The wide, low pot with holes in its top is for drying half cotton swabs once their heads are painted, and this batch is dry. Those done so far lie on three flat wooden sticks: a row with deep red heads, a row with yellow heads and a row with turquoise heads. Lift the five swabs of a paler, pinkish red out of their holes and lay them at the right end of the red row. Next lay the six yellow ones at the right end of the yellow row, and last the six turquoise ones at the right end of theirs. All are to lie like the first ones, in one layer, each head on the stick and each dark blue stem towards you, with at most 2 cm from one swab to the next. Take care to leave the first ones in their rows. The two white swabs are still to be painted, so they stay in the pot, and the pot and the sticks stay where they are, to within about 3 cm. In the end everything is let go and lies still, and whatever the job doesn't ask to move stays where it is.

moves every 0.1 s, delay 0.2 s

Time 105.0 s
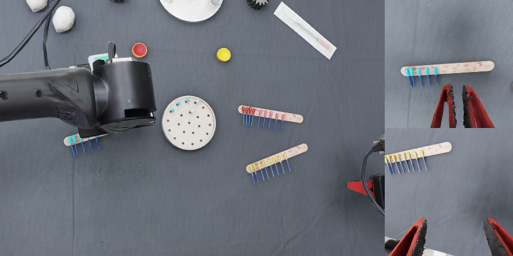C576 R611652245481598506597517517049 L504663270500600509599499517013

L545501494539522494500
L549504494536520495500
L537515498522511499500
L522524501510502501500
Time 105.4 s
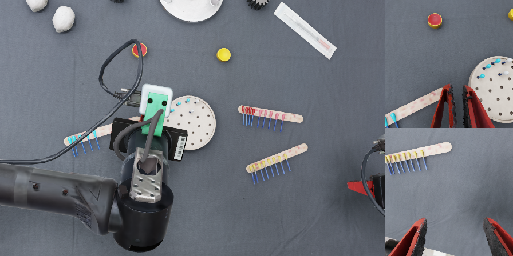C576 R611652245481598506597517517049 L520660273517575564598494481013

L508517508505498503500
L504511504500498502500
L502504502
hold
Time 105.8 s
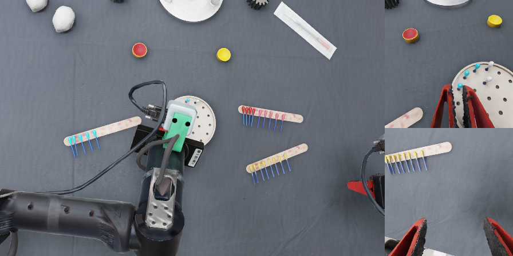C576 R611652245481598506597517517049 L528666274519564574597500476013

hold
hold
L502504502
L503508504
L503509505
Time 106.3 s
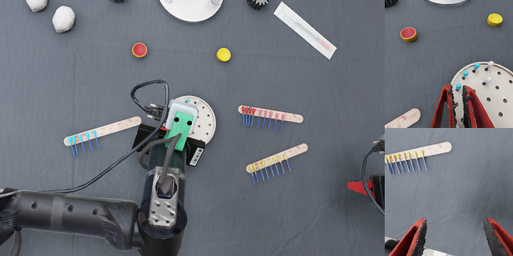C576 R611652245481598506597517517049 L528667275518565574597500476013

L503509503
L502507502
L501504502
L501502501500500499487
